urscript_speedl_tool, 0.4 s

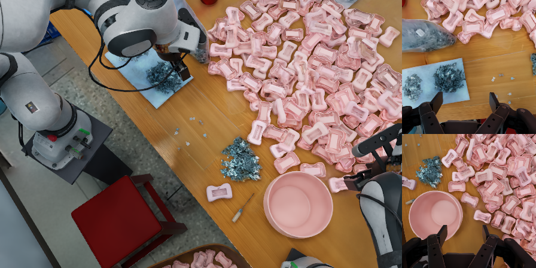R 414 843 152, -8 99 15, 89 0 46, 68. L -76 903 499, 8 99 8, 53 2 -85, 84. Camera 1125, 0 96 30, 100 0 0

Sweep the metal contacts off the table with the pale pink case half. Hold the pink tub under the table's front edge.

speedl(in_tool([0.028, -0.038, 0.048, 0.05, -0.10, -0.34]), a=5) # right
rq_move(61) # right
speedl(in_tool([-0.004, 0.106, 0.051, -0.02, -0.08, 0.14]), a=5) # left
rq_move(30) # left
